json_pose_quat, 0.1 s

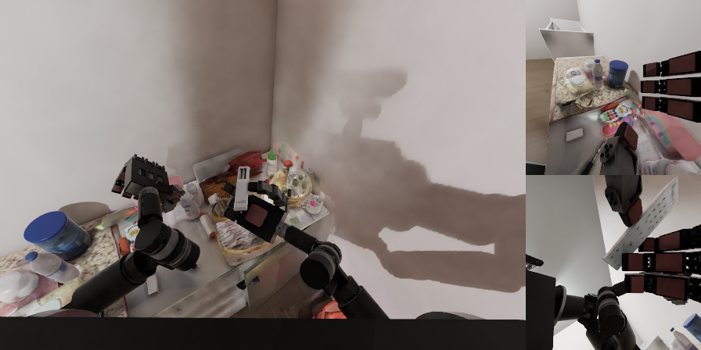R 509 61 375, 76 23 60, -20 97 -12, 14, tips -22 92 162, -24 133 161, -38 117 105, -36 139 83. L 524 385 278, 40 -9 -91, -39 -92 -8, 61, tips -24 -98 158, -22 -160 172, -29 -182 148, -27 -201 120. Base. Camera 111 -2 862, 68 -1 -73, 0 -100 1
{"right": {"position": [0.509, 0.061, 0.375], "rotation": [0.893, -0.098, 0.435, 0.064], "gripper": 0.014, "thumb": [-0.022, 0.092, 0.162], "index": [-0.024, 0.133, 0.161], "middle": [-0.038, 0.117, 0.105], "ring": [-0.036, 0.139, 0.083]}, "left": {"position": [0.524, 0.385, 0.278], "rotation": [0.001, 0.957, -0.204, 0.209], "gripper": 0.061, "thumb": [-0.024, -0.098, 0.158], "index": [-0.022, -0.160, 0.172], "middle": [-0.029, -0.182, 0.148], "ring": [-0.027, -0.201, 0.120]}, "base": [0.000, 0.000, 0.000]}

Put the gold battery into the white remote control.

{"right": {"rotation": [0.893, -0.098, 0.434, 0.063], "gripper": 0.012, "thumb": [-0.022, 0.091, 0.163], "index": [-0.025, 0.133, 0.161]}, "left": {"thumb": [-0.025, -0.098, 0.158]}, "base": [0.000, -0.001, -0.004]}
